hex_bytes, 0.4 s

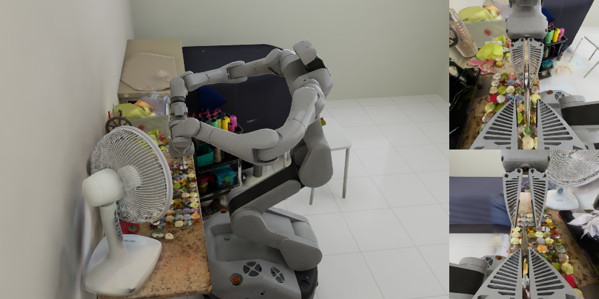R -194 1095 1574, 10 61 -78, -99 0 -12, 10. L -187 1067 1508, -8 76 64, 99 0 13, 38. Base. Camera 1238, 0 56 83, 100 0 0

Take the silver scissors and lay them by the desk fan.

800800800800800800F728078058FE8097FF806AE8800800800
